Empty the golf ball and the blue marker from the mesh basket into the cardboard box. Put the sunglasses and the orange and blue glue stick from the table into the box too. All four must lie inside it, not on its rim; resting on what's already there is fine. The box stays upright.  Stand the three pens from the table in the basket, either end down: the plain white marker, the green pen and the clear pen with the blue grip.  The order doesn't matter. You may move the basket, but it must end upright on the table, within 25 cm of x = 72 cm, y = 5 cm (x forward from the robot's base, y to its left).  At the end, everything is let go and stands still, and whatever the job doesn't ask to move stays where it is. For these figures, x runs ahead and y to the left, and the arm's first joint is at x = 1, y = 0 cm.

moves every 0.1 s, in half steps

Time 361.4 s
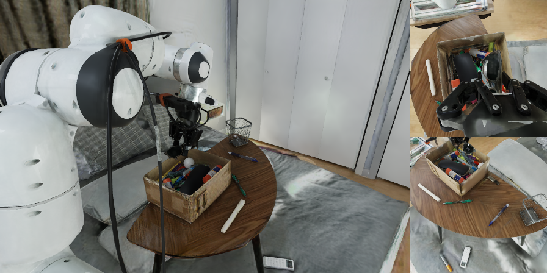C527 R474611430474592470426501567047e452526340

R497568508499466502490
R500578507500478503490
R502584507503486502490
R500574503504490501490
R498560499506492499490
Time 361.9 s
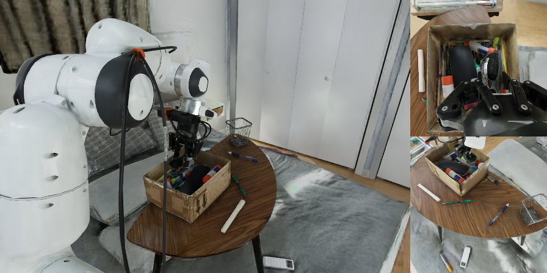C527 R474623431475590465420501560047e454529345

R500538497504494498490
R498520496504494498490
R498510496504494498490
R498510496506494499490
R498510496506494499490
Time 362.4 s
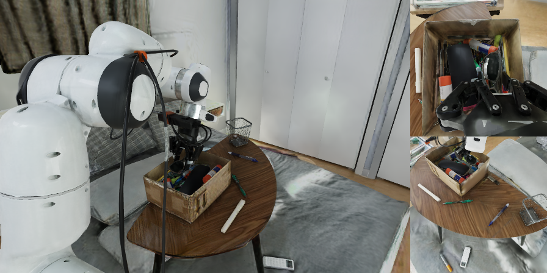C527 R474626431475590465419501559047e454529346

R498510496506494499490
R498508493504496498490
R499504492
R502498491
R502496494
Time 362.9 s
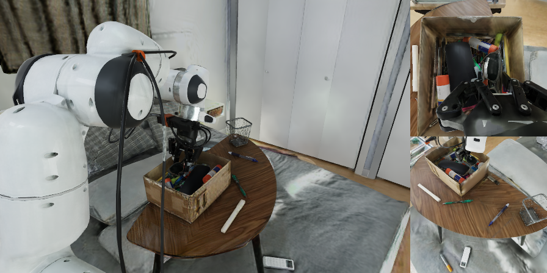C527 R474628431477591466418500557047e453529345

R501496496
hold
hold
hold
hold
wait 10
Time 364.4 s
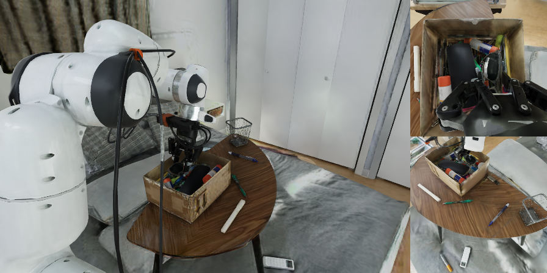C527 R474627430477591467418500557047e453528344

R500500503500500500516
R500500503500500500516
R500500503500500500516
R500500503500500500510
hold
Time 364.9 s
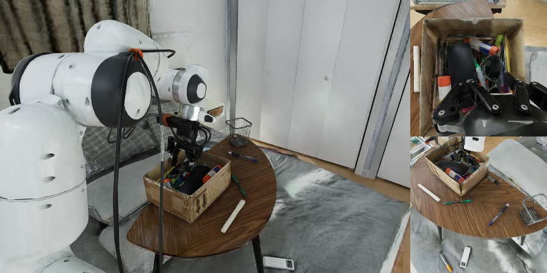C527 R474627431477591467418500557063e453528344

hold
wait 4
R500484503
R502470501
R501448498
R500430493
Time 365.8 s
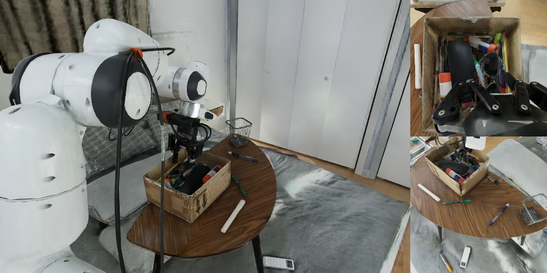C527 R475624432477592468418500557063e453528344

R522422474
R544418458
R585424431493498502475
R617430413492496507475
R637440403491494508477
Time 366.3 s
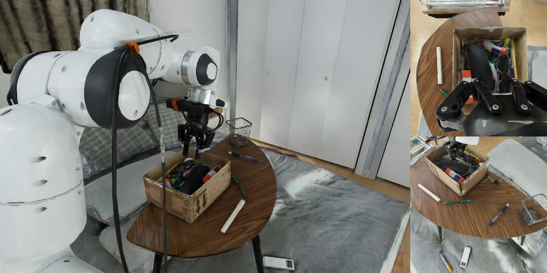C527 R487612426478592466418501557045e454527342

R644450401491492508488
R642464399491492508500
R638476404491490508500
R625500414493492510500
R614520426493492510500
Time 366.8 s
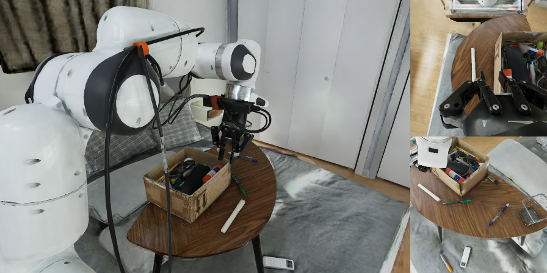C527 R515608409477590463416502555037e460528340

R577548448494494508500
R545568467494494508500
R521584486496496505500
R508594493
R502596491
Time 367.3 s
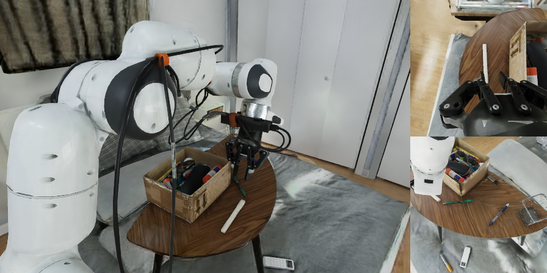C527 R523621405475588460416501554037e465532344

R497592488
R495572486
R497552485
R495528486
R497512488
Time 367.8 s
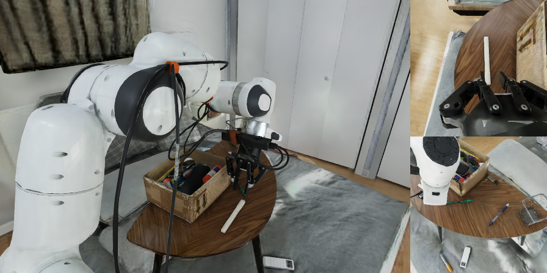C527 R523633405475588459416501553037e467534346

R497504488
R497502488
R497502488
R495502486
R495500486
R497498488
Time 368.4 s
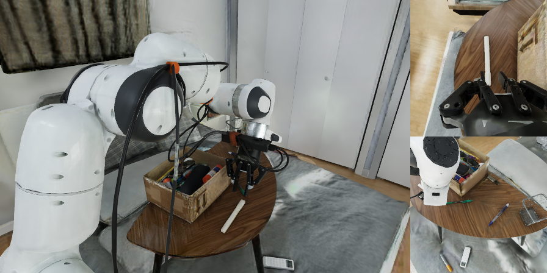C527 R523634404475588459415501553037e467534346

R497494490
R498494493
R498494496
hold
hold
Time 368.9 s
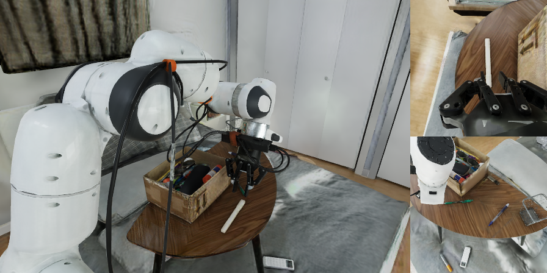C527 R523633403475588460415500553037e466532344

R500502503
R500504503
R500502503
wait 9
R503512502
R503524502
R503540502500498500500
R502548501
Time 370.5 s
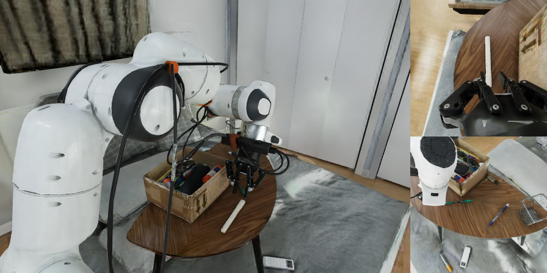C527 R523636403475588460415500553037e467533345

R500544497
R500538497
R500532497
R500526497
R498524496
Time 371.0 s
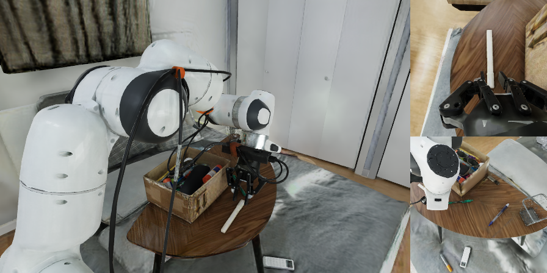C527 R523643404475588460415500552037e468535347

R498522496
R498520496
R498520496
R500518497
R500512497
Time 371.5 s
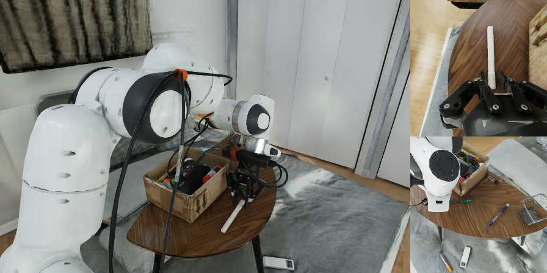C527 R523646403476588460415500552037e469536348

R498508496
R498504496
R497502498
R497502498500498500463
R497502498500498500463
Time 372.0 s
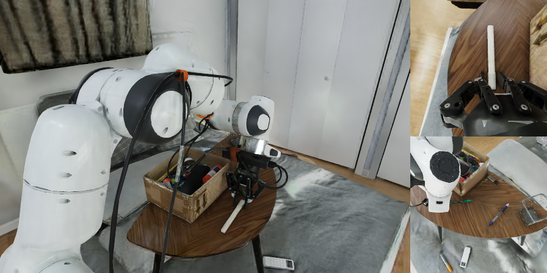C527 R523647404476588459415500552030e469536348

R498500496500498500465
R500500497500498500476
R500500497500500500485
R500500497500500500486
R500500497500500500486
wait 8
R502484497
R504470495
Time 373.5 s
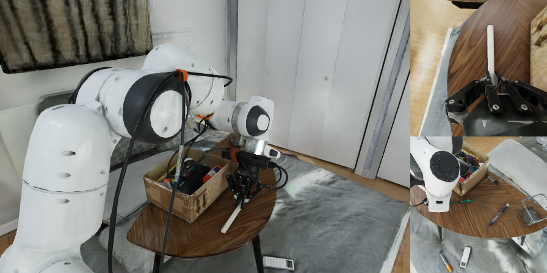C527 R523647403476588459414500552014e468535347

R511428498503500500490
R516388502504500498490
R518348526510500493490
R520326550516500489490
R519328585526502482490
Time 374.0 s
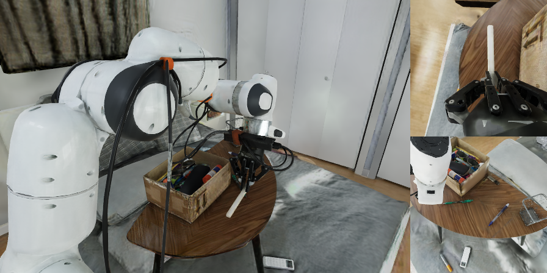C527 R528628406481592466414501552014e465531342

R513340608533502480490
R505364635540504477490
R502382655545506474490
R503402671549506472490
R501412677549508472490
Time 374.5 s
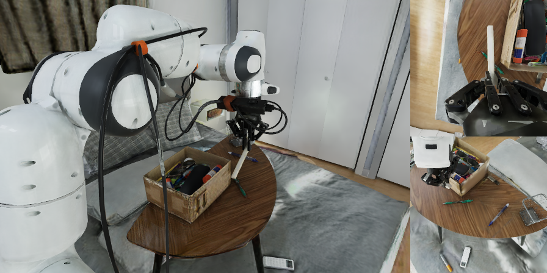C527 R532605430500600493414504551014e459527338

R500422681551508473490
R501426684549508475490
R501434684551508476490
R503438688551508476490
R506450690551508473490
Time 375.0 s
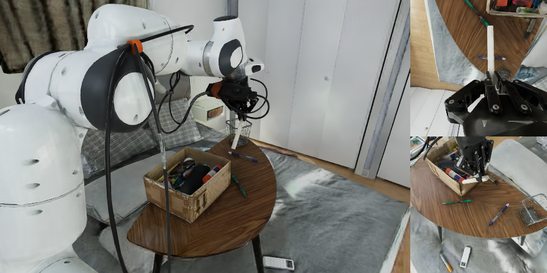C527 R532592461520594526416503554014e457528341

R508458694549506472490
R510466698547506475490
R510472701545506477490
R511478700537506481490
R513484698532506484490
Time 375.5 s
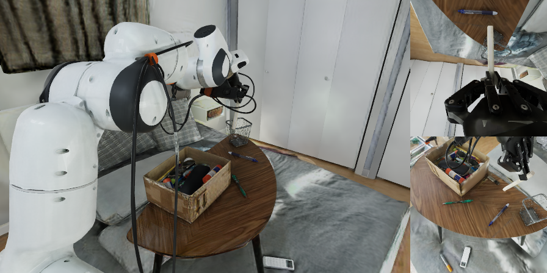C527 R532586493535579551417502555014e459534351

R514490679523506490490
R518496662518506493490
R519502627511506496490
R517508596507506498490
R513506562503506500490
